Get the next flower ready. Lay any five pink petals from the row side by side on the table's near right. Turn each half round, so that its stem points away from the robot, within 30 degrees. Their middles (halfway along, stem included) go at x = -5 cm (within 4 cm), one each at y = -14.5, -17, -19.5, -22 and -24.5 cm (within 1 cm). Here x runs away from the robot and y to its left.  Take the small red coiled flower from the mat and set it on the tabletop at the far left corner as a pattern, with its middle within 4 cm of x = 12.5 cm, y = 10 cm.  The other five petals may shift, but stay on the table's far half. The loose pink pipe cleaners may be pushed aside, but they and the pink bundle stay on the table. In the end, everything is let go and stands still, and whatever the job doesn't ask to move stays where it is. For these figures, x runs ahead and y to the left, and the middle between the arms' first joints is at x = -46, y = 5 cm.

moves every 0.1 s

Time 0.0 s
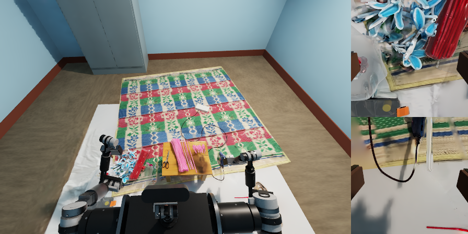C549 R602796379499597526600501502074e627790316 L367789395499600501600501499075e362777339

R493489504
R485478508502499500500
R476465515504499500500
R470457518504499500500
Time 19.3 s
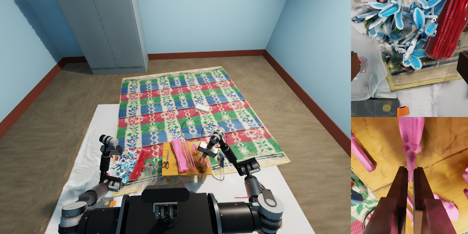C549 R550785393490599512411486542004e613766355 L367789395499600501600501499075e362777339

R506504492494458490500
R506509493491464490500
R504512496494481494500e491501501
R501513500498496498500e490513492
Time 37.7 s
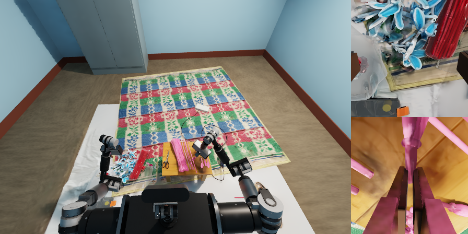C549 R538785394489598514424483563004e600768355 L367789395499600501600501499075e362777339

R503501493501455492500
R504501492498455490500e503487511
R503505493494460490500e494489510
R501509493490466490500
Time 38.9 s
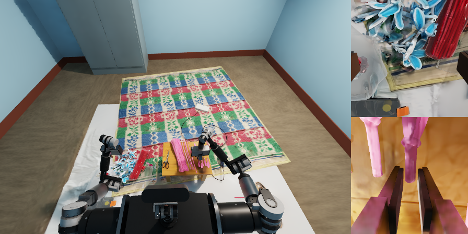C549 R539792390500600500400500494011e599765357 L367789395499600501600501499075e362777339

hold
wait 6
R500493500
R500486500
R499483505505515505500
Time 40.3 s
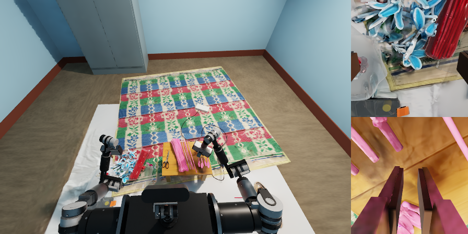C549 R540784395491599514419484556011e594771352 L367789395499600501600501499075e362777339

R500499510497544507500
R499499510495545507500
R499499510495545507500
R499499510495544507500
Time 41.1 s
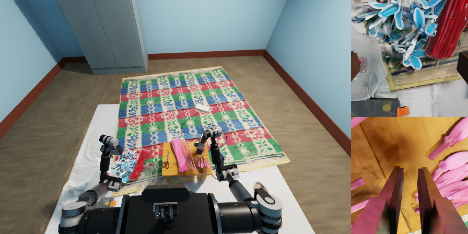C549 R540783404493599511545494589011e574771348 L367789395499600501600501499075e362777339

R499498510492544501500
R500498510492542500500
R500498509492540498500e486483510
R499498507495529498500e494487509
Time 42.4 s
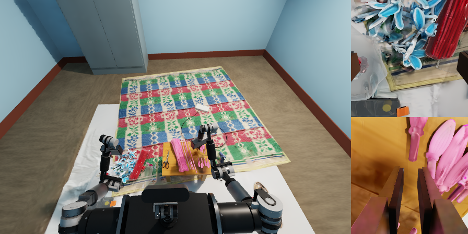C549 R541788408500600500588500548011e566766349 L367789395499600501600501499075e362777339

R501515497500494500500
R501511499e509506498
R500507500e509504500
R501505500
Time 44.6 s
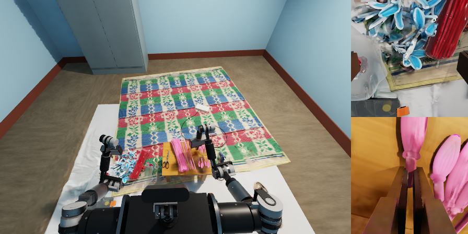C549 R538791411500600500595500532004e567766350 L367789395499600501600501499075e362777339

R500494500
R500490500
R500486500
R500488501e506494507
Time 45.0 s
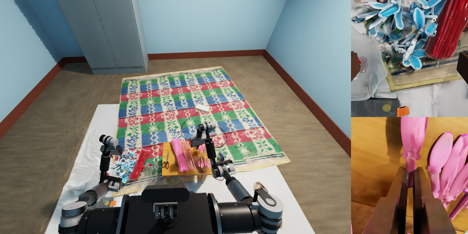C549 R538787411500600500595500532004e567764352 L367789395499600501600501499075e362777339

R500491501e506495507
R501495500
hold
hold
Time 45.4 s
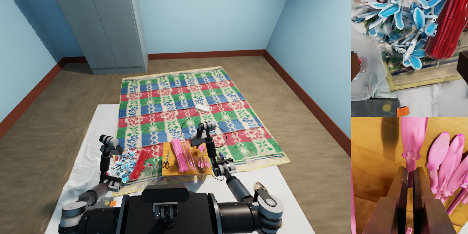C549 R538785411500600500595500532004e569763353 L367789395499600501600501499075e362777339

hold
R499500497502489501500
R498500495504478503500
R498500492506466502500
R498500489508457502500
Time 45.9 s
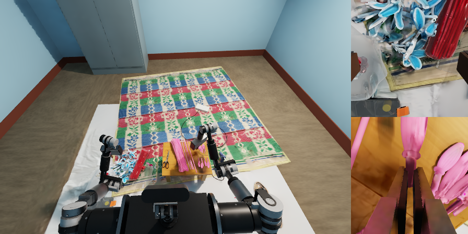C549 R537785408495600506573499568004e574767352 L367789395499600501600501499075e362777339

R498501489508456500500
R498501489508456499500
R498501488507456497500
R498501488507456496500
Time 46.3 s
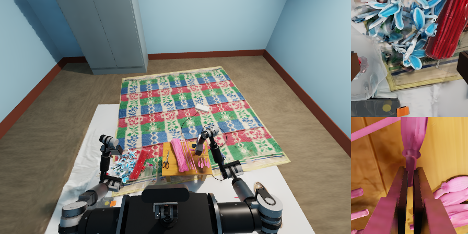C549 R536785403490599513513489599004e584770351 L367789395499600501600501499075e362777339

R498500489506456495500
R499500489505456494500
R498500489505455493500
R498500489505455493500
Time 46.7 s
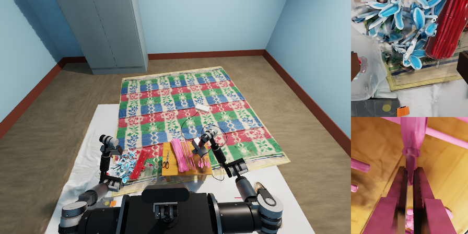C549 R535785398489599514445483582004e592769354 L367789395499600501600501499075e362777339

R498500489505455493500
R498500489505455493500
R498500489501455492500e504491508
R499500488496456490500e495487511
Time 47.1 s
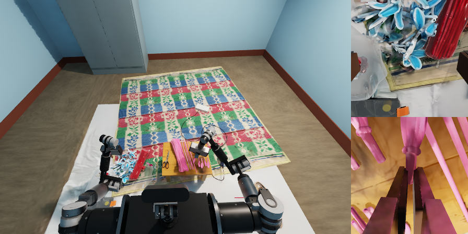C549 R534785393492599510404490526004e597765357 L367789395499600501600501499075e362777339

R497505490493464491500
R498509493492471492500
R499512496495484495500
R500513499499497499500e493511492
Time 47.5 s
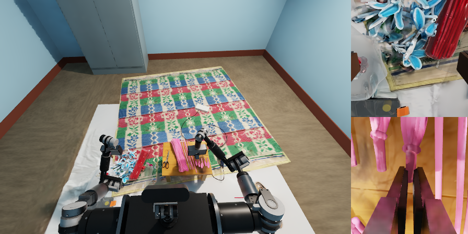C549 R533789390500600500400500492004e596761361 L367789395499600501600501499075e362777339

R500510499e492514489
R499507499
R500504500500500500514
R500501500500500500507
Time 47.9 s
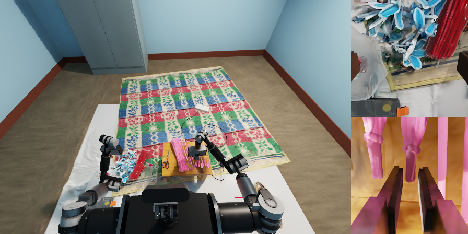C549 R533792390500600500400500493012e594765358 L367789395499600501600501499075e362777339

hold
hold
hold
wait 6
R500493500
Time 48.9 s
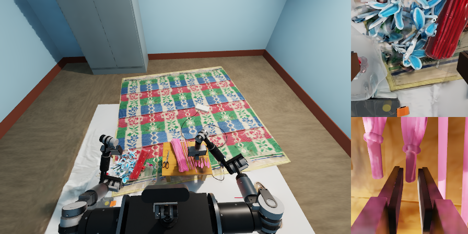C549 R533792390500600500400500493011e594765358 L367789395499600501600501499075e362777339

R500485500
R504476501501500500500
R508470501502500500500e493492505
R523472504507500500500e506498501
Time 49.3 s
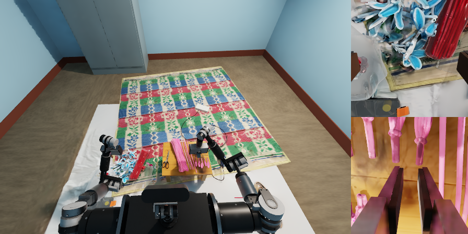C549 R535782390500600501400500492011e592761360 L367789395499600501600501499075e362777339

R535477505510500501500
R539480505510500501500
R538481505510500500500
R529486504507501500500
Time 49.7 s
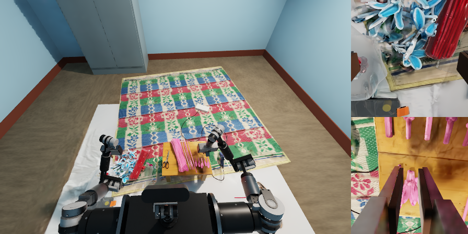C549 R552772393499598518400500492011e604761360 L367789395499600501600501499075e362777339

R519491503505500500500e510503496
R509496502e501504496
R502499500
hold
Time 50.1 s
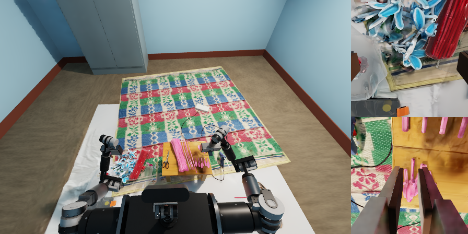C549 R556771394499598521400500492011e607762359 L367789395499600501600501499075e362777338

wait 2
L510511500500511500500
L520521499500522500500
L531533497499534500500
L540542498499542500500
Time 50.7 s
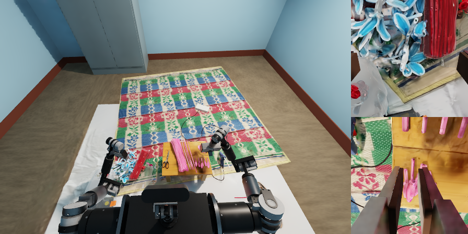C549 R556771393499598521400500492011e607762359 L378800395500600501591500458075e359780334

L541545497499544500500
L541545496500545501500
L541545497500544501500
L541545497499544501500
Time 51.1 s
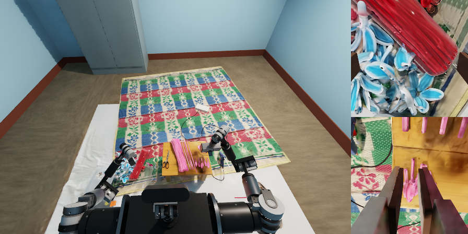C549 R556771393499598521400500492011e607762359 L397820395501600501543501410075e355782331

L538542497499543501500
L537540497499540500500
L528530498500529500500
L518520499500520501500
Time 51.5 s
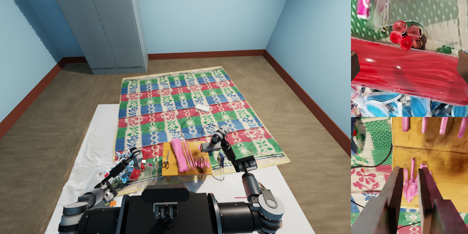C549 R556771393499598521400500492011e607762359 L411835394500600500492500400075e356781334

L509510500500510501500
L502502500
hold
hold
L500509501500500500492
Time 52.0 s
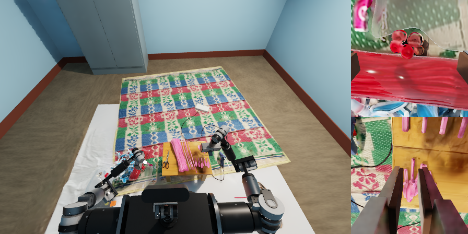C549 R556771393499598521400500492011e607762359 L412837394500600500487500401072e357781334

L499519501500499500492
L498527501499499500488
L499532501499499500490
L499526500500499500495
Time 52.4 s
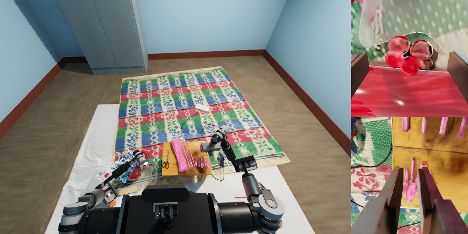C549 R556771393499598521400500492011e607762359 L412848395500600500489500401060e357782332

L500519499
L500514499
L500510500
L500504500500501500466
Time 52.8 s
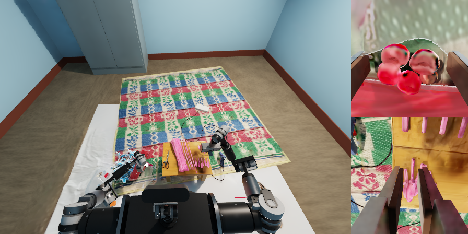C549 R556771393499598521400500492011e607762359 L412853395500600500489500401059e358784331

L500501500500501500466
L500500500500500500486
L500500499500500500486
L500500500500500500486
L500493500
L501486500
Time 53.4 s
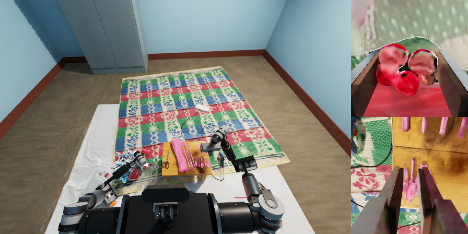C549 R556771393499598521400500492011e607762359 L412852395500600500488500401039e358783331

L502478501
L502472501
L502478501
L502486501
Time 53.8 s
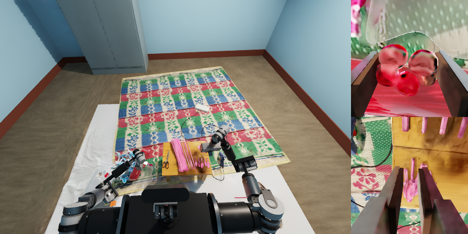C549 R556771393499598521400500492011e607762359 L413843395500600500488500401039e358782333

L501493500
L500498500
hold
hold
L506486502
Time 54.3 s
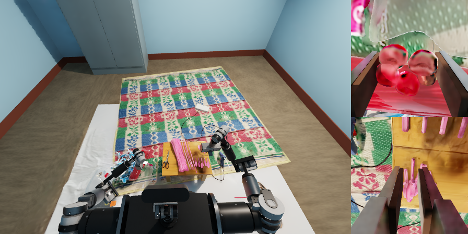C549 R556771393499598521400500492011e607762359 L413840395500600500488500401039e358781334

L511472505
L517455510
L521444512
L523440512
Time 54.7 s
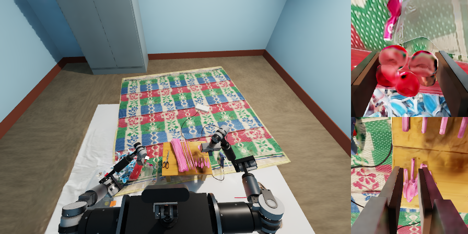C549 R556771393499598521400500492011e607762359 L420820399500600499488499401039e365774343

L523440512
L524440513
L524440513
L528443514
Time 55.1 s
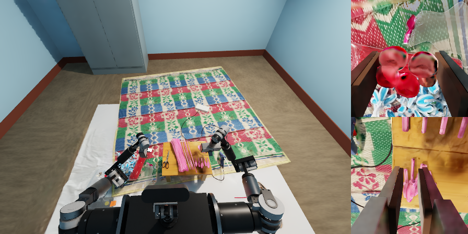C549 R556771393499598521400500492011e607762359 L430795404500600500488500401039e377762355

L532446515
L542457517
L551467519
L556482520e539454515
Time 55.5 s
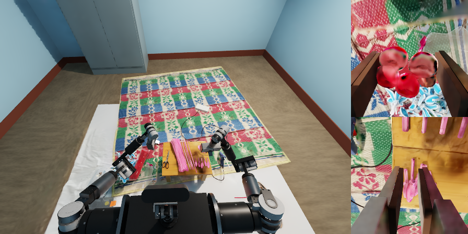C549 R556771393499598521400500492011e607762359 L449779412500600500488500401039e395745363

L559495520e540454511
L554504519
L551509517
L529518509
